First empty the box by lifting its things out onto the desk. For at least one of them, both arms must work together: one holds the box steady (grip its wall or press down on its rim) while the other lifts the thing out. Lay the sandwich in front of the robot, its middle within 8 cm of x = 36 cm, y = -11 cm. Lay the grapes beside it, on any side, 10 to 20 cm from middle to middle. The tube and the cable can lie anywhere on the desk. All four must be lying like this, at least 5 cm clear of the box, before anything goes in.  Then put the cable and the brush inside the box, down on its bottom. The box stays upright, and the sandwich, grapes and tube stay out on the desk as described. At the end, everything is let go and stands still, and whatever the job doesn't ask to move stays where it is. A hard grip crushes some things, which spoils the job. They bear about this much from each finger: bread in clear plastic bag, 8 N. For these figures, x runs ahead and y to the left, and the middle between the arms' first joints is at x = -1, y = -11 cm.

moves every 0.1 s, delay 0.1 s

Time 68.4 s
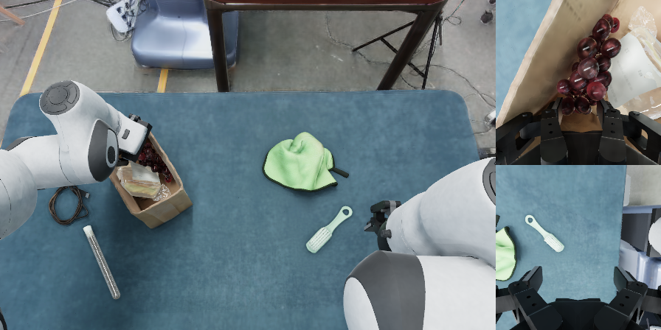C567 R554647268498600497497497400085e553560151 L427695345506598518463519409040e425568237

L496415482
L496412479
L499422469500498502490
L503433460498497504490
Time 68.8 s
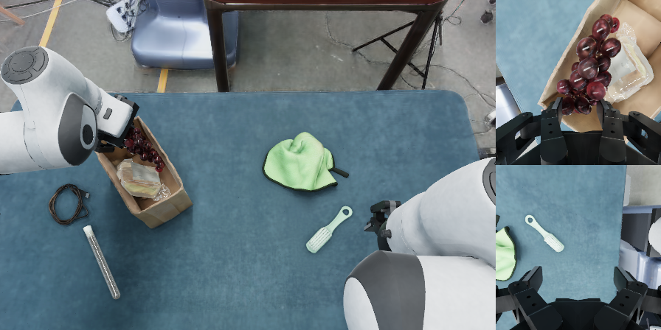C567 R554647268498600497497497400085e553560151 L427674343506598518462519409040e426561226

L511455440494495508490
L517472424490494513490
L522484411487492517490
L526489405487492519490
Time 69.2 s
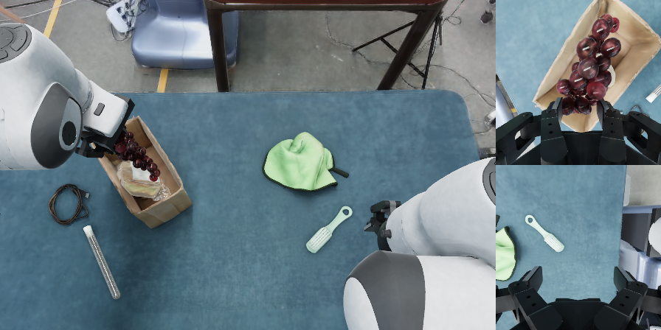C567 R554647268498600497497497400085e553560151 L431660329499600510464509407040e428555211

L526490403487491520490
L523491402488491521490
L520503406488491522490
L517515410489492523490
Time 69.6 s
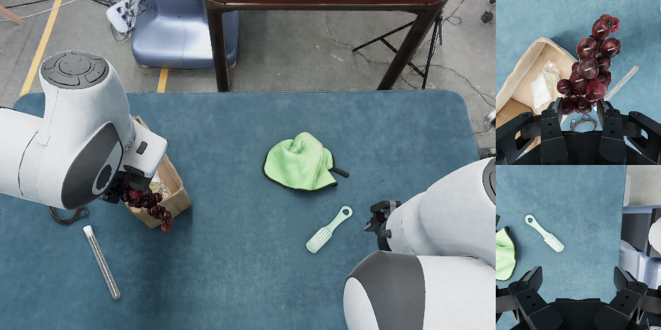C567 R554647268498600497497497400085e553560151 L441658301482598491471486405040e432552197

L514537421489492524490
L511554430489492524490
L508568443489493524490
L506577453489493523490
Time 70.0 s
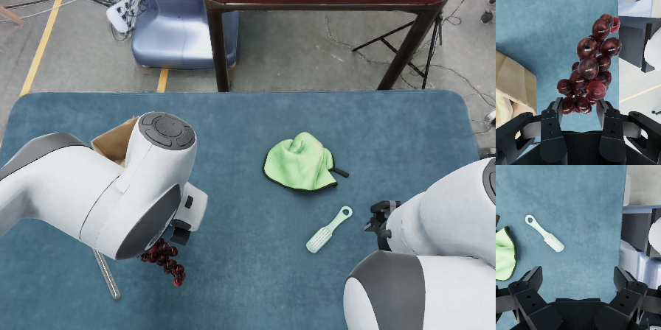C567 R554647268498600497497497400085e553560151 L448667276463589475484467407040e435552194

L503580471493495517490
L502580484496497511490
L500570497500499506490
L498559503502500503490
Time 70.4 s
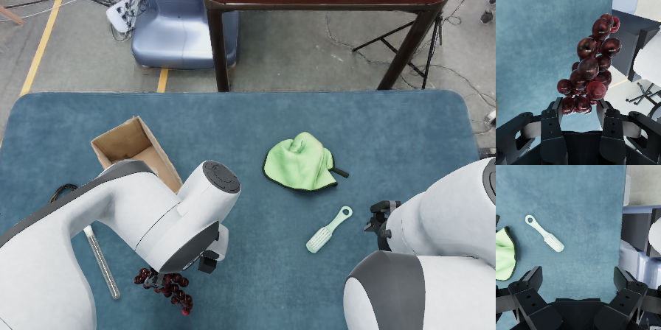C567 R554647268498600497497497400085e553560151 L450691264450579464494456411040e438556211

L498543506503500502490
L498532508504500501490
L498519510504500501490
L498511511505501501490
